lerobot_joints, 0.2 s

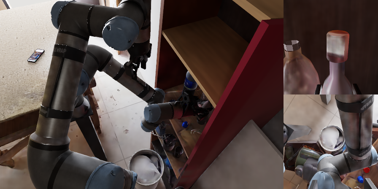R joints -40 -76 -67 -126 90 -75, 303 -91 647, 1 1 -100, 82 57 1, 64. L joints -127 -120 -100 22 122 -10, 610 -208 403, 96 -8 -27, -8 -100 0, 43. Camera 113 -574 1194, 23 56 -80, 92 -39 0
{"right_j1.pos": -39.6, "right_j2.pos": -76.1, "right_j3.pos": -67.0, "right_j4.pos": -126.2, "right_j5.pos": 90.1, "right_j6.pos": -74.8, "right_grip.pos": 73, "left_j1.pos": -127.4, "left_j2.pos": -120.2, "left_j3.pos": -99.9, "left_j4.pos": 21.9, "left_j5.pos": 121.7, "left_j6.pos": -10.1, "left_grip.pos": 49}

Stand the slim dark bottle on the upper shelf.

{"right_j1.pos": -39.6, "right_j2.pos": -76.1, "right_j3.pos": -67.0, "right_j4.pos": -126.2, "right_j5.pos": 90.1, "right_j6.pos": -74.8, "right_grip.pos": 73, "left_j1.pos": -128.0, "left_j2.pos": -122.1, "left_j3.pos": -97.8, "left_j4.pos": 21.7, "left_j5.pos": 122.3, "left_j6.pos": -10.4, "left_grip.pos": 4}
